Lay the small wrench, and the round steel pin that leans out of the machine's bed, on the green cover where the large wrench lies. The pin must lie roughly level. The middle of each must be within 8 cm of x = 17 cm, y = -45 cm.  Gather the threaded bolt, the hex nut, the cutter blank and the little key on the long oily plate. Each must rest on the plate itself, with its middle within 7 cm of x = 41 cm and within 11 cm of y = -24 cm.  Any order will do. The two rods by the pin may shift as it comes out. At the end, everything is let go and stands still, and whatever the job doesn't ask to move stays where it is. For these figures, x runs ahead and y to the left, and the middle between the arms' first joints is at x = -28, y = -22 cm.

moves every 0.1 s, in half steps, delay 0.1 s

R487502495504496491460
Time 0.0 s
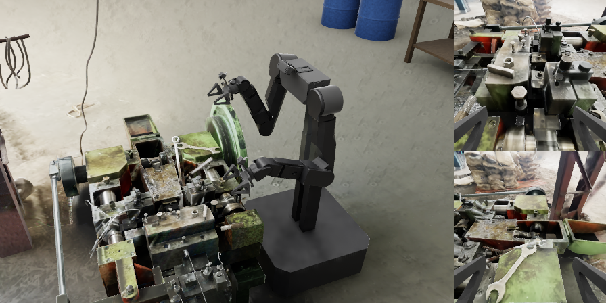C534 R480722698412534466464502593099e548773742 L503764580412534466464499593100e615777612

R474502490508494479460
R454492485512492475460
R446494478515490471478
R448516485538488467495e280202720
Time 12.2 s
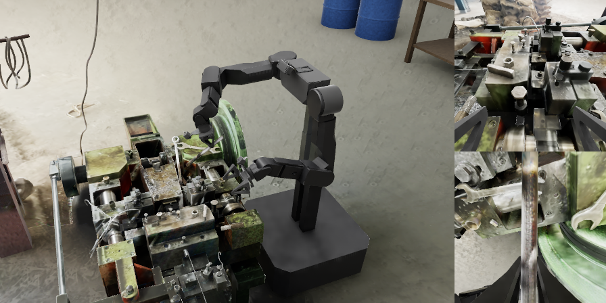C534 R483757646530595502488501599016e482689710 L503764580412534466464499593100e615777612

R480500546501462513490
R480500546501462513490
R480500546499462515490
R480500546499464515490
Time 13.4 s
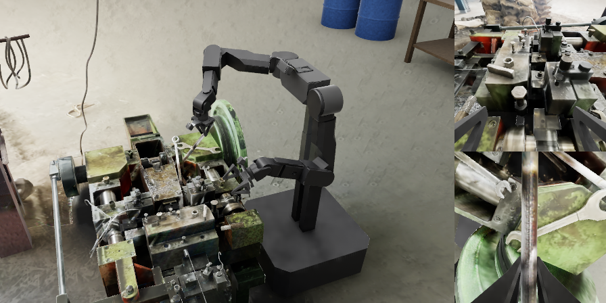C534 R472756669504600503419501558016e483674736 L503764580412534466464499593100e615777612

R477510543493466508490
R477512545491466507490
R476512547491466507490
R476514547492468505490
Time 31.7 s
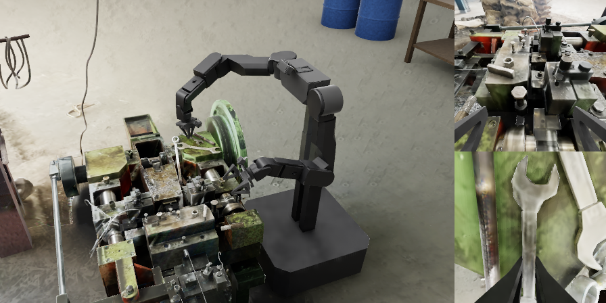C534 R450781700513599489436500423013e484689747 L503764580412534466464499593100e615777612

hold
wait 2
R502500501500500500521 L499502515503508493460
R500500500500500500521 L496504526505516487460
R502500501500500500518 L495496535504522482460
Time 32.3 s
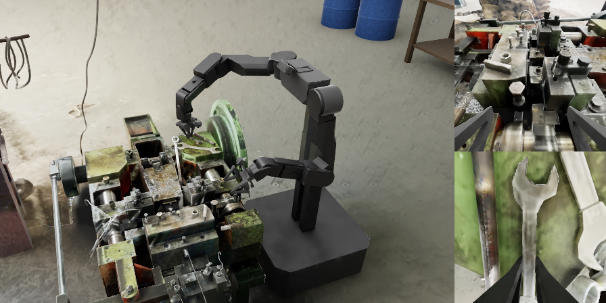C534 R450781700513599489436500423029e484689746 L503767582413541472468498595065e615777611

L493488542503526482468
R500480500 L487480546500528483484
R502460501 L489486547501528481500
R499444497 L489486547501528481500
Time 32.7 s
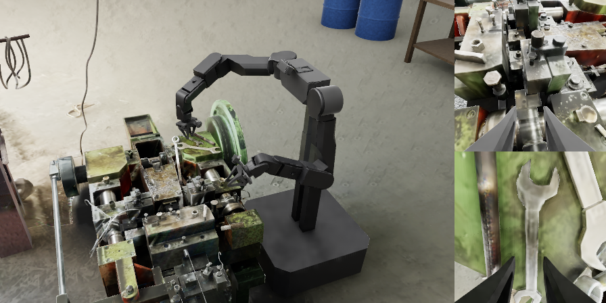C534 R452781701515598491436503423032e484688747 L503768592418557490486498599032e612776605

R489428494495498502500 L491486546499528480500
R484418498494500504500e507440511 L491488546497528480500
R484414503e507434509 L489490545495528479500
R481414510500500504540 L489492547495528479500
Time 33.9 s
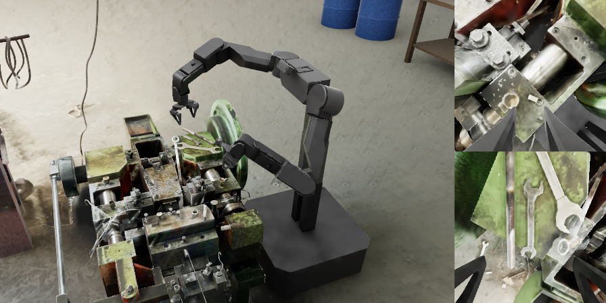C534 R448756702514598489436501423099e486670747 L500769620457588520541500591032e585761579

R496484494 L496520511493510489500
R497488497 L497518507498506493500e481472471
R499494497 L497516503e485468466
R500500500 L500520489493502495500
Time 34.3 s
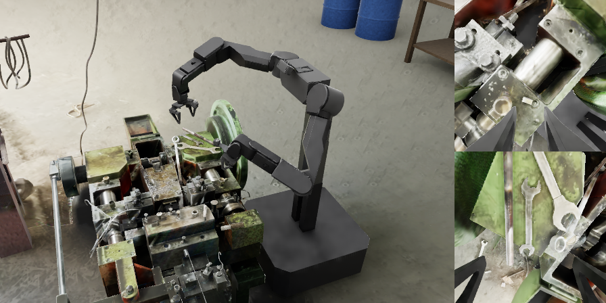C534 R447754701513598488436500423099e486669747 L500773624462590520546499589032e582756574

Re500492494 L500520494495502496500
L498520499e486472475
L496518499e484464468
L499512487493502495500
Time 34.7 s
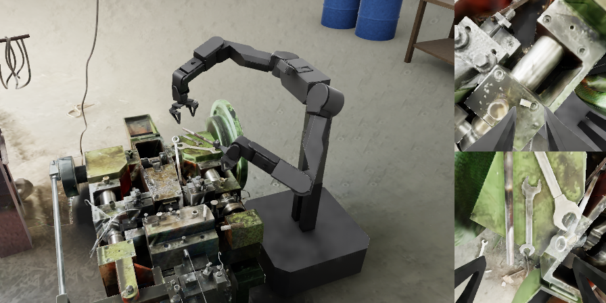C534 R447754702513599489436500423099e486668747 L500776625464591520548500588032e580752571

L498506489
L498502495
L500502496
L500502496
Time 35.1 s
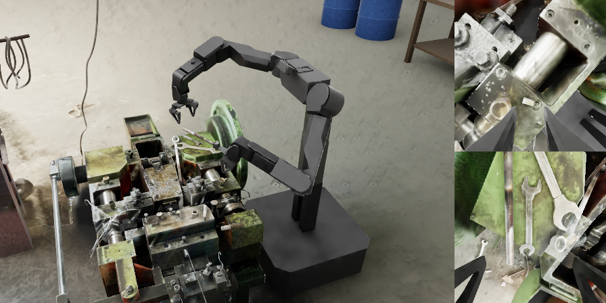C534 R447754701513598489436500423099e486668747 L500776624464591519547500588032e579750569

L498502495
L498502495
L498502495
hold
hold
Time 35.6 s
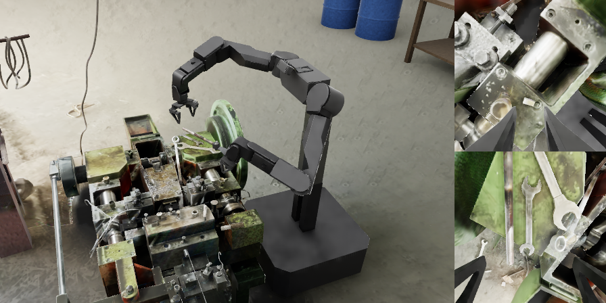C534 R447754702513599489436500423099e486668747 L500776623465592519547500588032e579750568

hold
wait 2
L500508500
L498516499
L501528498e499486487
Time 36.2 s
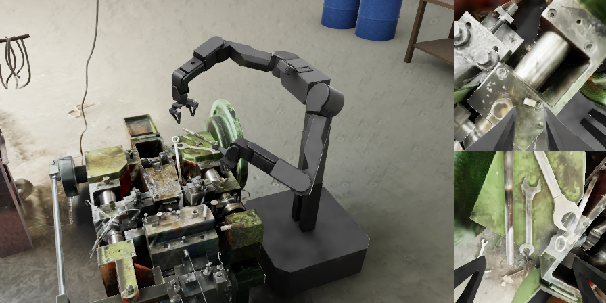C534 R447754702513599489436500423099e486668746 L499777623464591519547500588032e579749568

L503534499e497484484
L505532493
L499516497
L502514501
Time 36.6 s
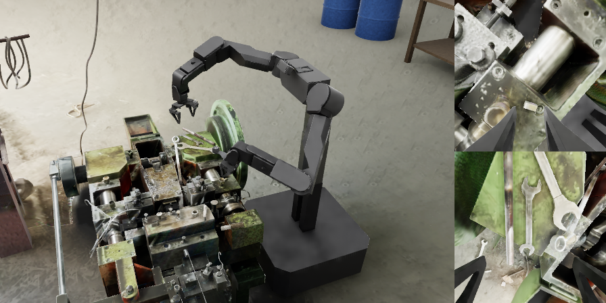C534 R447754701513599489436500423099e486668746 L499782623465592519547500588032e578747566

L501516503e495488492
L503522503e493486489
L503520497
L499516497
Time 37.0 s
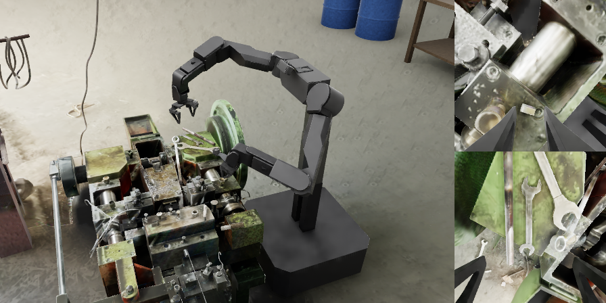C534 R447754701513599489436500423099e486668746 L499785623465592519547500588032e578746565

L500514500
L502510501
L503506503e497496497
L503506503e497496497
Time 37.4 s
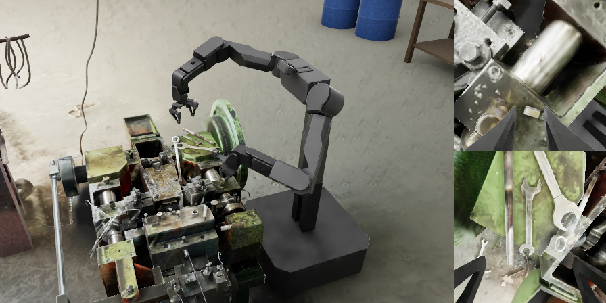C534 R447754701513599489436500423099e486668746 L499787623465592519547500588032e578746565

hold
hold
hold
L498504499
L498510499
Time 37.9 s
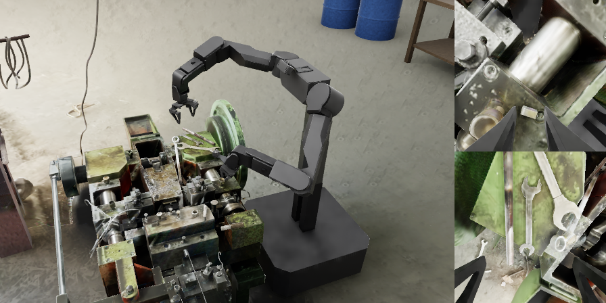C534 R447754701513599489436500423099e486668746 L499787623465592519547500588032e578745565

L497516497
L501514498
L503512499
L503512499
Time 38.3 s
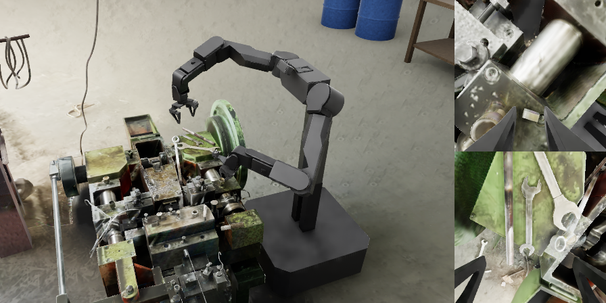C534 R447754701513598489436500423099e486668746 L499788623464591520548500588032e578745565

L503512499
L503512499
L503510499
L501506498
L501504498
L501504498
L499504497
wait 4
L501506496500496500500
L502508494500494500500
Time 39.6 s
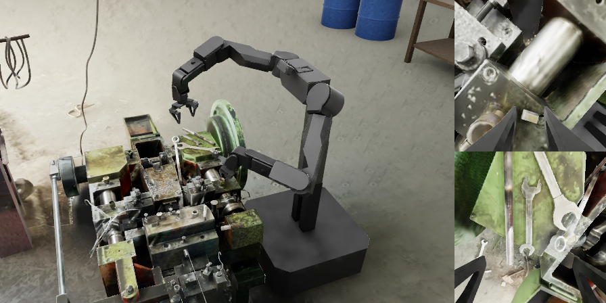C534 R447754701513598489436500423099e486668746 L499789623465592519547500588032e577745565

L502508494
L504508495
L505506493
L505506493
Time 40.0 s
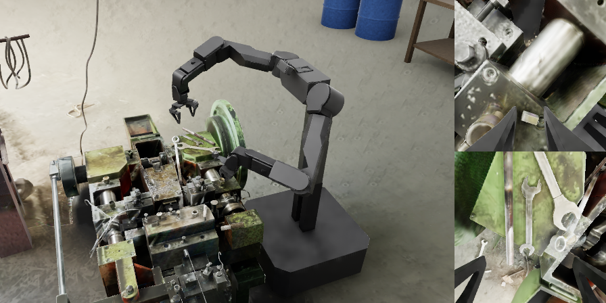C534 R447754701513598489436500423099e486668746 L498789623464591519547500589031e577746565

L505506493
L505506493
L505506493
L505506493
L505506493
L505506493
L505506493
L505506493
L505506493
L505506493498498499469
L505506493498498499469
L507500503503500499482
L511500504503502499482
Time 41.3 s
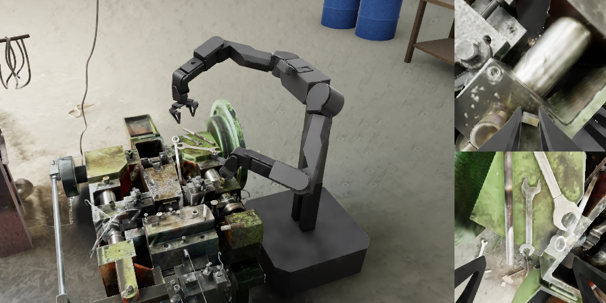C534 R447754701513598489436500423099e486668746 L498790622464592518545500589020e577746565

L509496504500502500482
L507484503
L509472504
L507438505
L505410508
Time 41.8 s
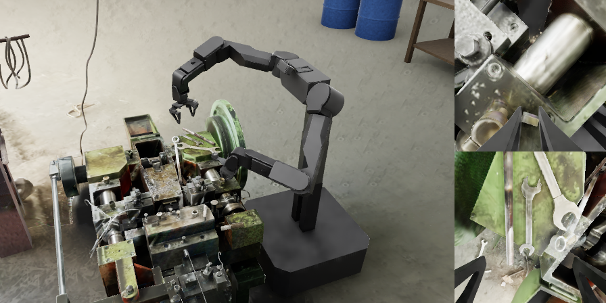C534 R447754701513598489436500423099e486668746 L500789621469594516543500590020e577745565

L498420512505504510490
L491442518506506513490e490480488
L504474517504506506490e495486492
L505478510500506504490
